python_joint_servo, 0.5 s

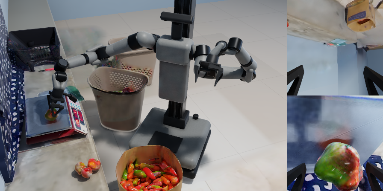R joints -26 58 3 -80 -63 -58 -60, 565 -500 612, 37 -20 -91, 66 75 10, 88. L joints 34 71 113 -142 25 -69 -90, 321 244 835, 77 -1 -64, 3 100 1, 89. Torso joints 280. Base. Camera 1561 450 1594, -76 -32 -56, -39 92 0
right.servo_j([-0.462, 1.005, 0.056, -1.391, -1.099, -1.018, -1.047])
right.gripper.move(0.088)
left.servo_j([0.585, 1.245, 1.972, -2.484, 0.430, -1.202, -1.578])
left.gripper.move(0.089)
torso.move(0.280)
base.move(0.000, 0.000, 0.000)

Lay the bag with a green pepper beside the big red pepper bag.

right.servo_j([-0.508, 0.944, 0.038, -1.306, -1.184, -1.044, -0.987])
right.gripper.move(0.082)
